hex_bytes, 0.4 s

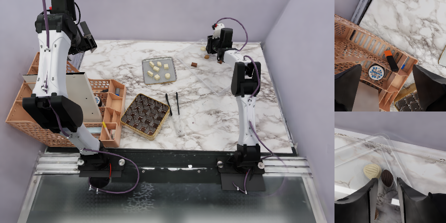R 261 797 881, -24 42 88, 96 -1 27, 30. L -352 546 568, -32 77 55, 87 0 50, 86. Camera 839, 0 88 48, 100 0 0

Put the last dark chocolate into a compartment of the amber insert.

79E7FC8218017CB80DA9E800800800800800800026
